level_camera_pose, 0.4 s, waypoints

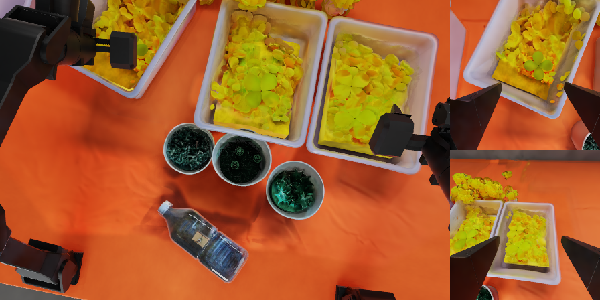R 321 555 153, 8 65 75, 99 1 -12, 85. L -236 670 315, 6 91 41, 100 -3 -9, 86. Camera 842, 1 99 17, 100 -1 0
R580639288508565575599501488085 L441667329506591541600497491086

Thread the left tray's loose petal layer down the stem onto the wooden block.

L444678332503595531600499492086
